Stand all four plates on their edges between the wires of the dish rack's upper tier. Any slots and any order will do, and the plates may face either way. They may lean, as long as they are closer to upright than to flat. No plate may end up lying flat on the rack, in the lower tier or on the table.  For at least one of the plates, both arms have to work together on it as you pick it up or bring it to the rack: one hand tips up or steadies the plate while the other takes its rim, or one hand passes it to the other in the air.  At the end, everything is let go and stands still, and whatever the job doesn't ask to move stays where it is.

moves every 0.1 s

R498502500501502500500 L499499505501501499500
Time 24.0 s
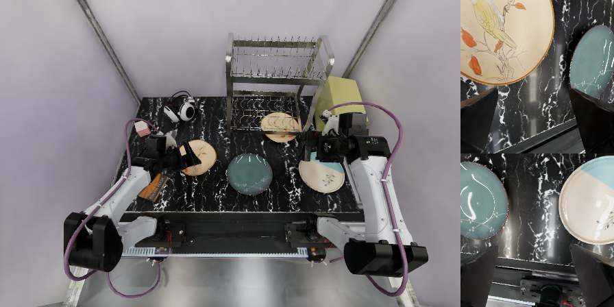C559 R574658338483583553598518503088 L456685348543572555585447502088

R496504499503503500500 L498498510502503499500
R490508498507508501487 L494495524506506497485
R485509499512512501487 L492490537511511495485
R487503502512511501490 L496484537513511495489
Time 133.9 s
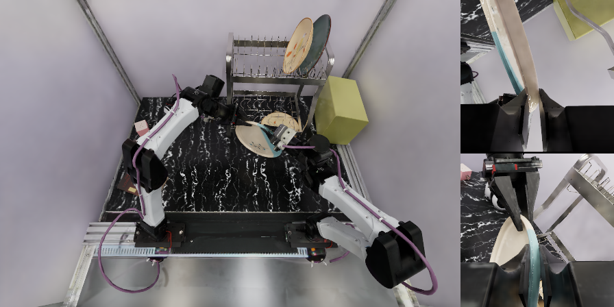C559 R528637359424490564559446560012 L518645368573568509528458586012

R500506499
R500505499
R500505499
R500505499
R500505499
R500505499
R500505499
R500505499
R500505499
R500505499
R500505499
R500505500
R500505500 L499500501501501501536
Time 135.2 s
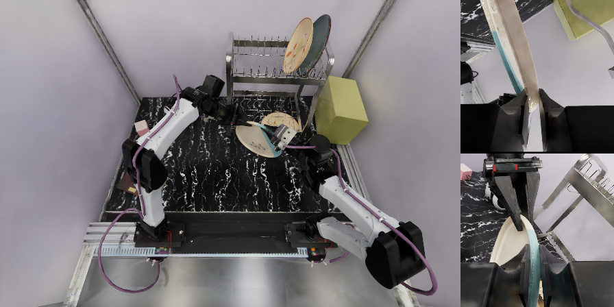C559 R528638359424490564558446561012 L518645368573568509529458586013

R499505500 L499500501501500501536
R499503500 L499500502500500500531
R499477502508501504490 L498507501496498502500
R499447506519502508490 L498515500492497503500
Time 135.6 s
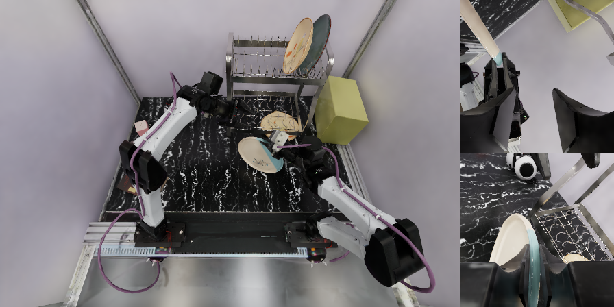C559 R529655357423511563553456573012 L518640368575565513529450582047

R499436508523503510490 L499518500492497504500
R499437507523502509490 L499518500492497504500
R499439507523502509490 L495513499492498504500
R499444505521501508490 L491509498493498504500
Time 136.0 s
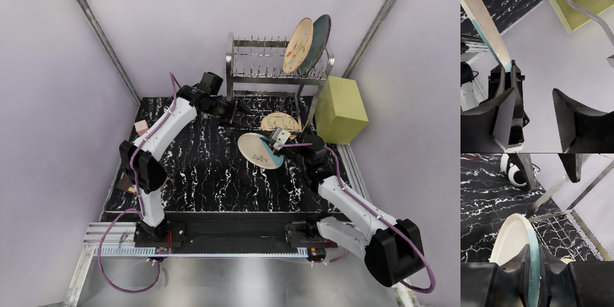C559 R529649358424505564555453569012 L517641368574566511529453583047

R499454503518501507490 L480498498494497503500
R499466501514500506490 L471487498496497502500
R499477500510500504490 L475486497498498501500
R499480501507500503490 L469481493500498500500
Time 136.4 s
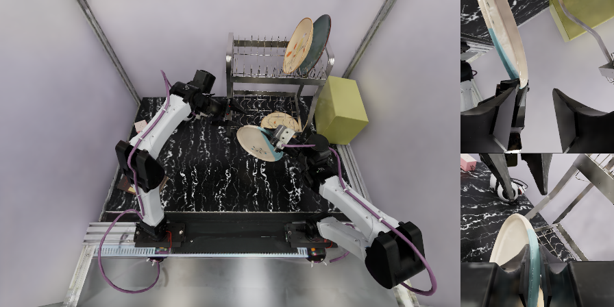C559 R529641359424496565557448564012 L510641370572569512526459587047

R500481501505501502490 L466479488501499499500
R501482502504502502490 L461477486501498499500
R503475503504504502490 L455482486501497500500
R505471504502505502490 L454490486499498501500
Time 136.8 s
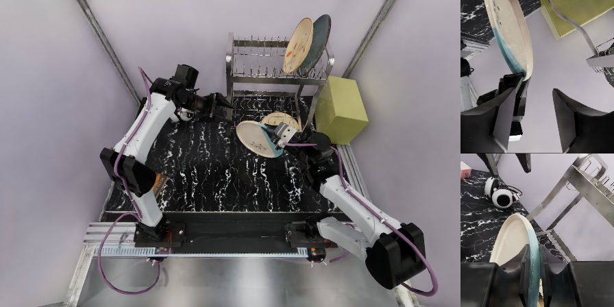C559 R529636360425491566559447560012 L498633369572567518520456587047

R506467505502506502490 L454496486498498501500
R505476504500505501490 L468500488
R506479504499506501490 L468501486498500501500
R506482505497506500490 L467499485498500500500
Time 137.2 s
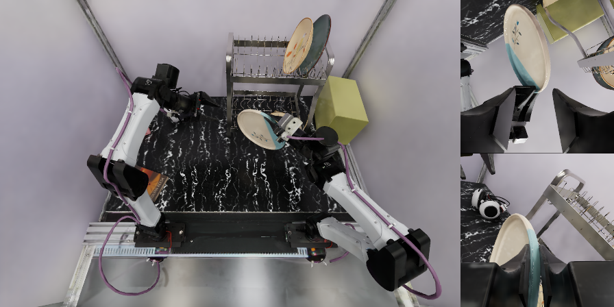C559 R530624360428486568563445555012 L486631369570568521516456589047

R507478507496508500490 L460498484498499500500
R507483506497506500490 L468498486
R508478507498507500490 L470499485499500500500
R508477508497508500490 L472500484499501500500
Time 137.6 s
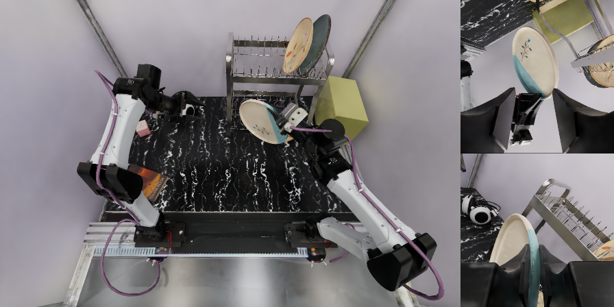C559 R531614361432483572567446551012 L474629368569568525511456589047

R508479509496508500490 L473501485
R508472510497509500490 L474501487498500499500
R508473512497510500490 L480501486
R507482514495509499490 L488500486
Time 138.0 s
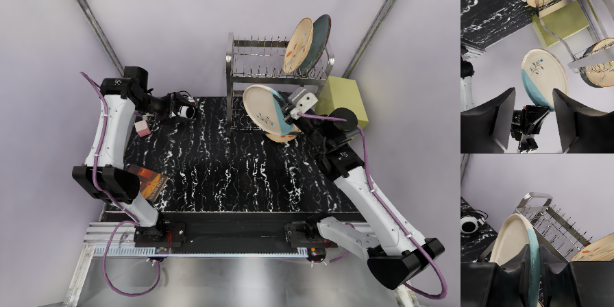C559 R534601361437479575572446545012 L466629367568568527509456590047

R508482516495510499490 L494500487499503499500
R508482517495510499490 L499501489499503499500
R507484517495510498490 L502500490500503499500
R506485515496509498490 L502500490500503499500
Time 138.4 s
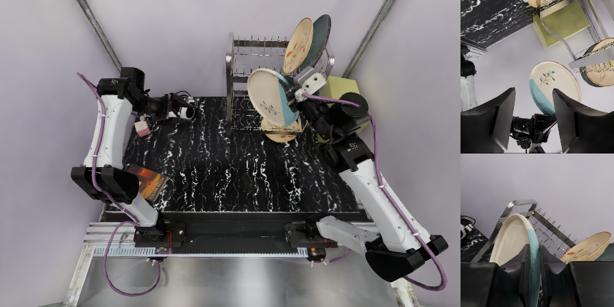C559 R536588364445477580577448538012 L464629366568568527509456590047

R506490514496508498490 L502500491
R505495514496507497490 L502501491499502499500
R503499515496506497490 L502502493
R501503514496505497490 L502502495
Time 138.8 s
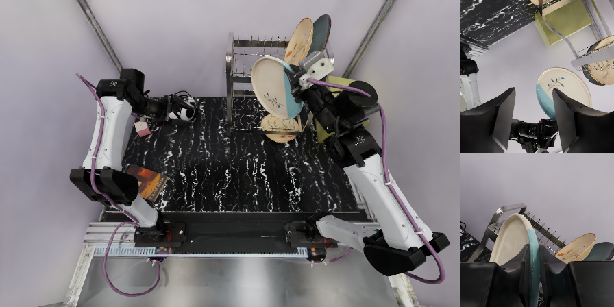C559 R538581365450475583580450533012 L464629364569568526510456589047

R500507513496504496490 L501501497
R499507512496503496490
R499506511497503496490
R499503511498503497490
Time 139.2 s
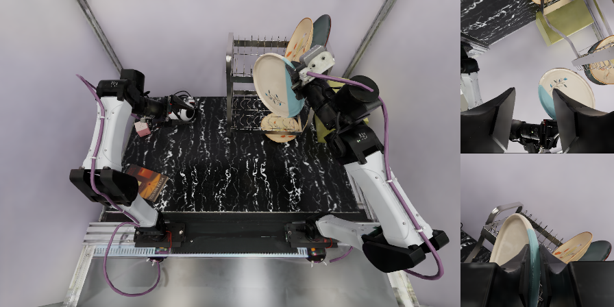C559 R539579366452476585581450532012 L464629364569568525510457590047

R499502511498503497490
R499502511498503497490
R498505510498502497490
R498509509498502497490
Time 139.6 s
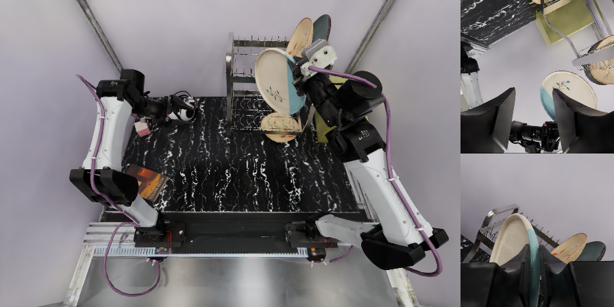C559 R540577366454475585582450529012 L464629364569568525510457590047

R497512509497501496490
R496512509497501496490
R496512509497501496490
R496511509498500496490
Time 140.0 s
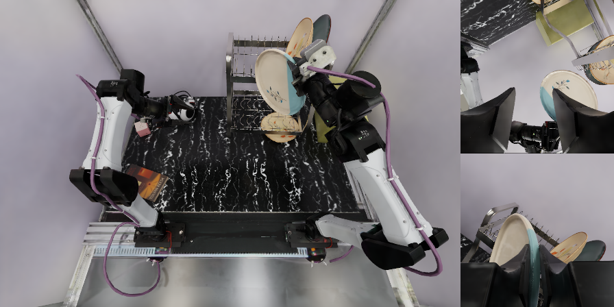C559 R539577367454476586581450529012 L464629364569568525510457590047

R497510508498500497490
R498507506
R499504502
hold
